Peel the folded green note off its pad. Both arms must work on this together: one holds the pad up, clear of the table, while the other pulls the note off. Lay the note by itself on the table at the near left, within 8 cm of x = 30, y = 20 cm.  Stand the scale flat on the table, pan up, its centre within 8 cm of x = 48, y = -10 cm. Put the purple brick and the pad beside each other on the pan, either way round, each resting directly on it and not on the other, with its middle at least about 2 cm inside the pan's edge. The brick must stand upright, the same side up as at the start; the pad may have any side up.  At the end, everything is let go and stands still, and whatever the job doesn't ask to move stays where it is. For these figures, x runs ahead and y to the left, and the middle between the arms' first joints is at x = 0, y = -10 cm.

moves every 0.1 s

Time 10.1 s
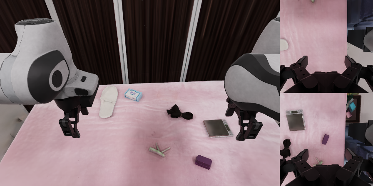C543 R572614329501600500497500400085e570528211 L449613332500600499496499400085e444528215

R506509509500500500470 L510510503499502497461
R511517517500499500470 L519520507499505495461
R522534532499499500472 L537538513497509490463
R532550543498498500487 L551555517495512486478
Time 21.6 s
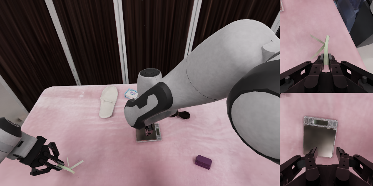C543 R500668363496600500522501402045e550533285 L415666321549587498472513405009e434521261

R423489455494485508500
R424489457494484508500
R424488460494483508500
R422487462494483509500
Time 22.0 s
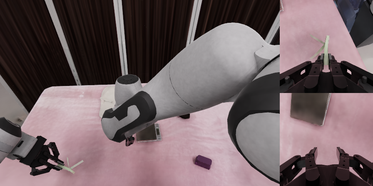C543 R477665349490599496537500407045e546532282 L415665321549587498472514405009e434521261

R419487463494483509500
R418489464494483509500
R416492465493482509500
R419500468493484508500
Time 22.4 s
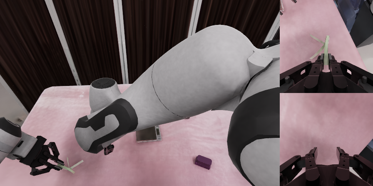C543 R456659336485599493552502414045e542533280 L415665321549587498472514405009e434521261

R423507471493485508500
R438518479493490506500
R452527485493493504500
R465529492494496503500
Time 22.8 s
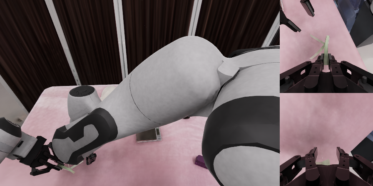C543 R441661327482598488560501420045e536536282 L415665321549587498472514405009e434521261

R473527497495498503500
R477522501496499503500
R480517502497499503500
R482512502497499503500
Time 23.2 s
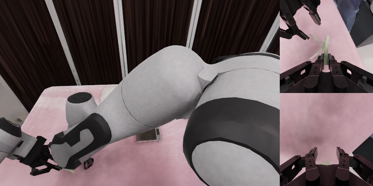C543 R438667325482597487560500420045e533540284 L415665321549587498472514405009e434521261

R483510502497499503500
R484508503497499502500
R485507504498499502500
R486507504498499502500
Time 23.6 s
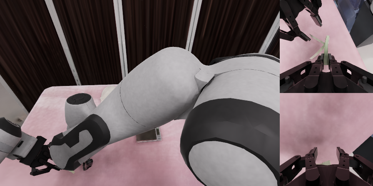C543 R437667325482597486561500420045e532540285 L415665321549587498472514405009e434521261

R487507504498499502500
R487507505498500502500
R488507505498500502500
R489507505498500502500
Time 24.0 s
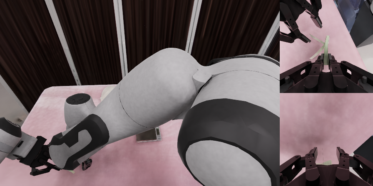C543 R436668325481597486560500420045e532541285 L415665321549587498472514405009e434521261

R491505503
R494502501498499502460
R497499500499499501460
R499497498499499501460
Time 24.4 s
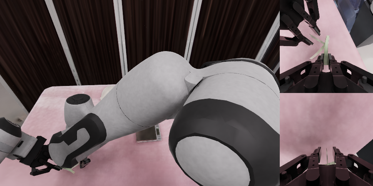C543 R434670327480597485561500421021e530544287 L415665321549587498472514405009e434521261

R501496497499500500472
R502496497499500500487
R503496497
R503497497
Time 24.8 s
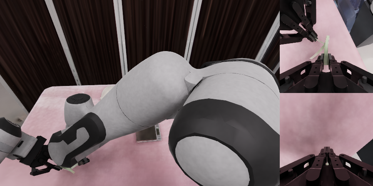C543 R433670327480597485561500421002e530544287 L415665321549587498472514405009e434521261

R503497497
R505497499
R507496502
R513496506
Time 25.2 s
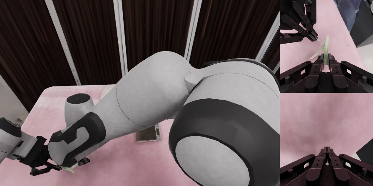C543 R434670326480597484561500421002e530544288 L415665321549587498472514405009e434521261

R518495510
R523495514
R527495516
R527495513
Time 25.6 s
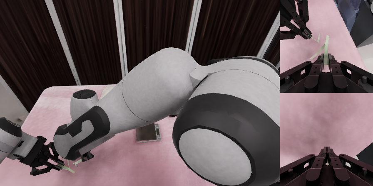C543 R437669331479596484561500421002e532543289 L415665321549587498472514405009e434521261

R525496510
R519497504
R514497499
R511498496
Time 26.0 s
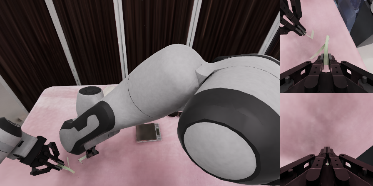C543 R440669334479596484561500421002e534543289 L415665321549587498472514405009e434521261

R509498496
R509498497
R510498498
R509498498
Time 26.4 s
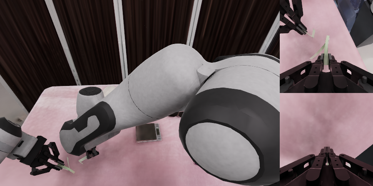C543 R441669333480597483561499421002e534542289 L415665321549587498472514405009e434521261

R507498499
R504498500
hold
hold
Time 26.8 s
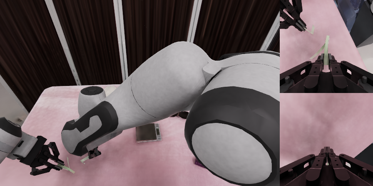C543 R444668333481597484561499421002e535541288 L415665321549587498472514405009e434521261

R497502501
R497502501
R497502501
R498502501
R498503501
R498503501
R499503501
R499503501
R499503501
R499502501
R498502501
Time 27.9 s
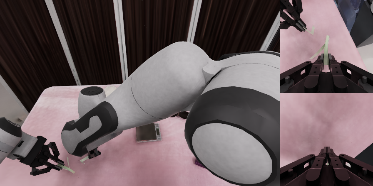C543 R443668333480597484561500421002e535541288 L415665321549587498472514405009e434521261

R498502501
R498501501
hold
hold
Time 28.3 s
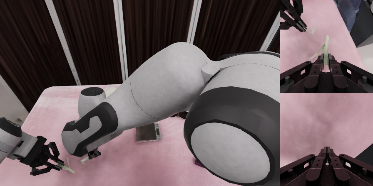C543 R443668333480597484561500421002e535541288 L415665321549587498472514405009e434521261

R498499501
R498499501
R498513501
R498526501
R499532501
R499534500
R499528501
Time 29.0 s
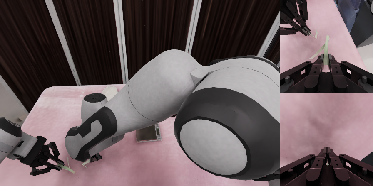C543 R443676332479596484560499420002e533544291 L415665321549587498472514405009e434521261

R499521502
R499513503
R499508504
R499504504
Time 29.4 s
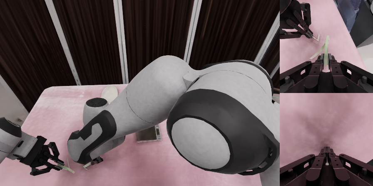C543 R443681332479596483560499420002e532547293 L415665321549587498473514405009e434521261

R500502504
R500501503
R501501503
R501502503
R501502503
R501501502502499499539
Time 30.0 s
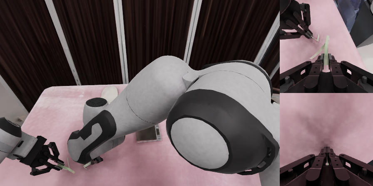C543 R443681332479596483560499420002e532547293 L415665321549587498473514405009e434521261

R501501502502499499539
R500501501501499499538
R500500500500500499524
R500500500500500500512
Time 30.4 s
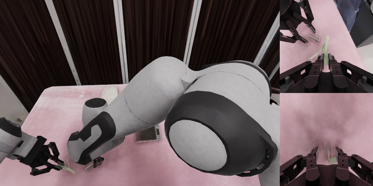C543 R443681333480597484561500421040e531548293 L415665321549587498473514405009e434521261

hold
R503485500
R505471500
R520451499500504499530
R536434497499507498530
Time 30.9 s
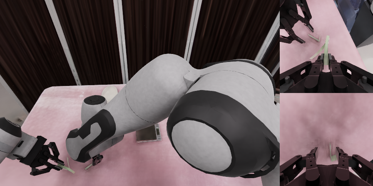C543 R443677335479597485561501421048e533545291 L415665321549587498473514405009e434521261

R563441494499514496528
R586456488499520495516
R602475482499523494500 L512500508500501500491
R609488479499525493500 L524500516500502500491
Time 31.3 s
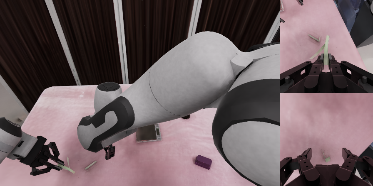C543 R461665337482598488548499412070e543534283 L416665321549587498472514405009e434521261

R608493481500526494500 L544500529500503500491
R604494482500527494500 L561500541500504500491
R601492483501527495500 L570501547499504501491
R600491483501527495500 L572502550499504502491
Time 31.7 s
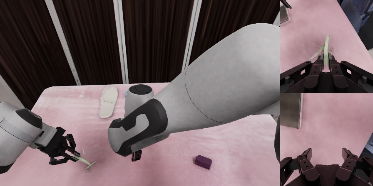C543 R490666336487599492526496404070e552527273 L433664331551586496467515407009e438521264

R599490483501527495500 L569504550499503502491
R598491483501527495500 L566507550499503502491
R597491483502527495500 L564510550499503502491
R597492484502527495500 L564513551498503502491
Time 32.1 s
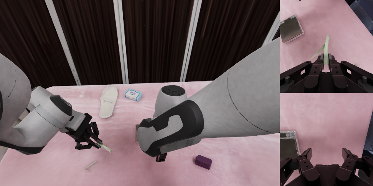C543 R517665335491599495502495400070e561522264 L454662344550586494462516409009e443522269

R597492484502526494500 L565513552498502502491
R597493484503526494500 L567514553498502502491
R596493484503526494500 L569513554499502502491
R594494483503526494500 L570513554499502501491
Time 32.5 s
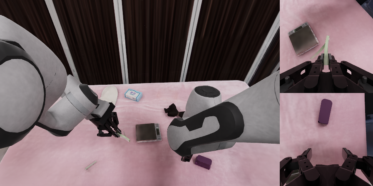C543 R545665335496600497477497403070e567521257 L473662357549587490457515411009e449525279

R579494483502522495500 L570513554499502501491
R564495484502518496500 L571513554499502501491
R538495485502512497500 L561513547499502501491
R518496486502508498500 L553513540
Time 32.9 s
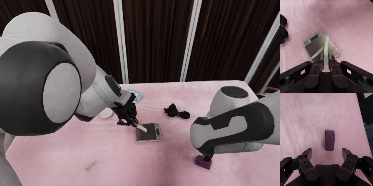C543 R563664334499600498462498407070e570520253 L492663370548587488453514413009e455530289

R506496486502505499500 L534512527
R502496486501503499500 L518511517
R502496486501503499500 L508508509
R502496486501503499500 L504506505
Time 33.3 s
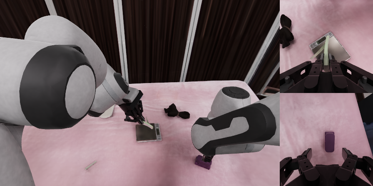C543 R564665334500600498461498408070e570520253 L498665375548587488452514413009e458533293

R502496488 L504505504
R502495492 L504505504
R503496497 L504505504
R503497500 L504505503
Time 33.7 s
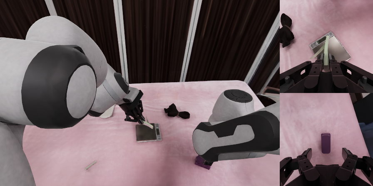C543 R564663330500600500459500409070e570520248 L498665375548587488453513413009e458534294

R502499502 L503504502
R500501502 L502502502
R499502502
R499503502
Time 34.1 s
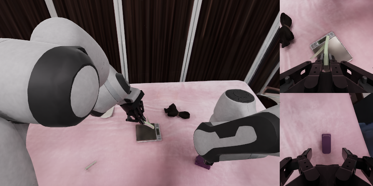C543 R564663330501600500459500409070e570520247 L499666376548587487454513412009e458534295

R499503502
R499503502
R499503502
R499503502
R499503502 L500499498
R499503502 L500499498
R499502502 L500499498
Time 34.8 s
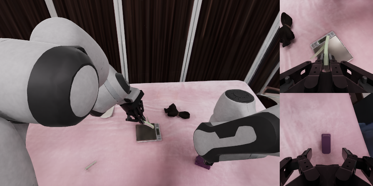C543 R564663330501600500459500409070e570520247 L499666376548587488454513412009e458534295

R499502502 L499499498
R499501503 L499499498
R500500502 L499499498
R500500502 L499499498
